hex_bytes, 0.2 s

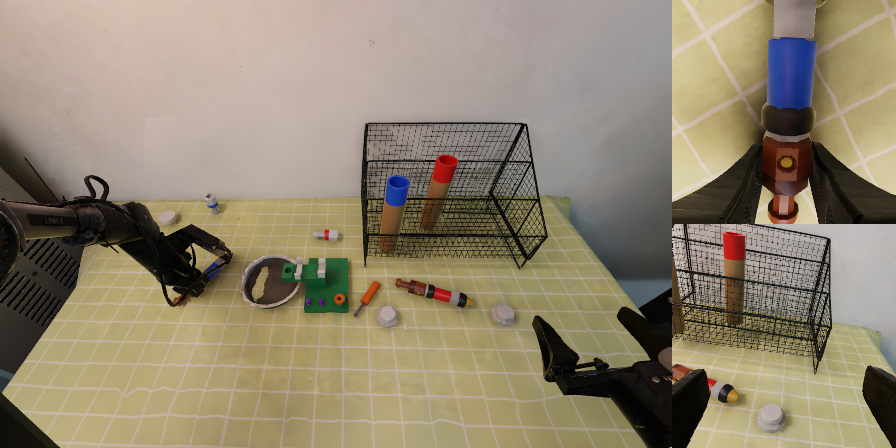R 317 367 162, 1 22 97, 99 -15 3, 100. L -321 528 320, 4 100 8, 86 0 -51, 27. Camera 548, -2 73 69, 100 2 0

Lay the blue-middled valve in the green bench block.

8008008008008008000008778526EC7F47FF89BFFF
